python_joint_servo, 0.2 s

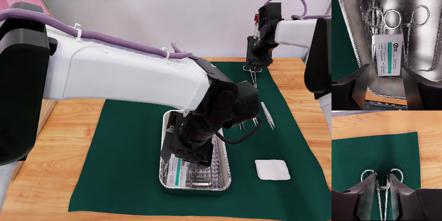R joints 0 148 126 -24 7 4, 638 -318 30, 68 -11 -72, -13 -99 3, 25. L joints -64 124 96 -61 -24 -54, 211 -31 50, 36 16 -92, -13 -97 -22, 54. Camera -69 -10 494, 71 2 -70, 2 -100 -1
right.servo_j([0.007, 2.587, 2.202, -0.413, 0.121, 0.075])
right.gripper.move(0.025)
left.servo_j([-1.117, 2.160, 1.681, -1.072, -0.411, -0.935])
left.gripper.move(0.054)

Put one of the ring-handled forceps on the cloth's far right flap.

right.servo_j([0.003, 2.621, 2.223, -0.387, 0.072, 0.071])
right.gripper.move(0.000)
left.gripper.move(0.055)
